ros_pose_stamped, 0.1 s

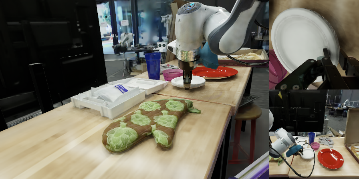R 435 25 26, 31 -35 -88, -57 67 -47, 22. Camera -69 587 270, 82 -48 -32, -52 -85 -8
pose: {position: {x: 0.4349, y: 0.0249, z: 0.0262}, orientation: {x: -0.336, y: 0.910, z: -0.227, w: 0.088}}
gripper: {position: 0.0223}

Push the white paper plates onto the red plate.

pose: {position: {x: 0.4295, y: -0.0093, z: 0.0867}, orientation: {x: -0.297, y: 0.920, z: -0.244, w: 0.078}}
gripper: {position: 0.0000}
